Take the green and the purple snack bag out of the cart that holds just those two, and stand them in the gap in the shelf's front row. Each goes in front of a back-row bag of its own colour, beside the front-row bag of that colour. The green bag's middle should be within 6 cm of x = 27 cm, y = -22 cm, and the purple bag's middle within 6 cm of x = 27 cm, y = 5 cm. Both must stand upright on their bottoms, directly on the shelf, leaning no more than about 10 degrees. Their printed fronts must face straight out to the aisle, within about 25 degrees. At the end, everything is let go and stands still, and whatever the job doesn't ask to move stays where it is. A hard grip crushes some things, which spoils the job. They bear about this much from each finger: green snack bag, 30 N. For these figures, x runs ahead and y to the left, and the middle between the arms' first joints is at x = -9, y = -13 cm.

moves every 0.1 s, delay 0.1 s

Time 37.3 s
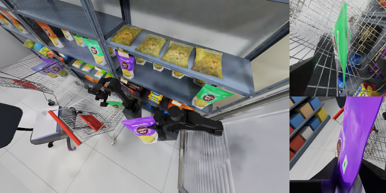C563 R502636277410543490504531595023 L408708350509599510510489599086

R500510551507523502500
R506511560509527502500
R513512566509530502500
R522513568510532501500
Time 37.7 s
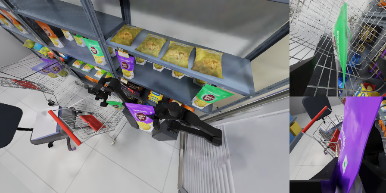C563 R503640300412539526536520591023 L408708350509599510510489599086

R531513566510533500500
R539512562510533498500
R545512556509532497500
R547512547508530497500
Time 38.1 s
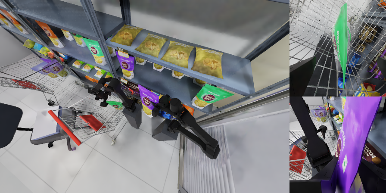C563 R517646326434534567573509567023 L408708350509599510510489599086

R546510537507526498500
R541509527505521497500
R532505518504516498500
R518503510502510499500
